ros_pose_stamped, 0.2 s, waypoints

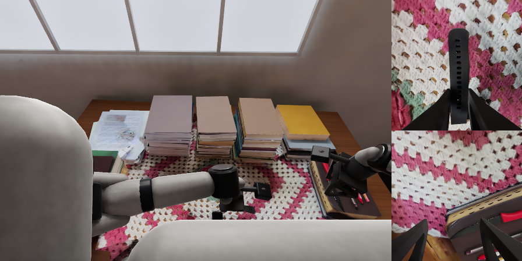R 342 -338 151, 9 15 -98, 87 -50 0, 57. L 316 -64 62, -4 -24 -97, -100 9 2, 19. Base. Camera 61 61 672, 69 0 -72, 0 -100 0
right_pose: {position: {x: 0.3416, y: -0.3384, z: 0.1510}, orientation: {x: -0.862, y: -0.500, z: -0.075, w: 0.044}}
right_gripper: {position: 0.0568}
left_pose: {position: {x: 0.3160, y: -0.0638, z: 0.0621}, orientation: {x: 0.670, y: -0.732, z: 0.076, w: 0.095}}
left_gripper: {position: 0.0193}
base: {forward: 0.0000, left: 0.0000, turn_left: 0.000}

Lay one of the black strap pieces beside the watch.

right_pose: {position: {x: 0.3415, y: -0.3383, z: 0.1510}, orientation: {x: -0.861, y: -0.500, z: -0.075, w: 0.044}}
right_gripper: {position: 0.0586}
left_pose: {position: {x: 0.3086, y: -0.0777, z: 0.0632}, orientation: {x: 0.682, y: -0.722, z: 0.080, w: 0.087}}
left_gripper: {position: 0.0000}
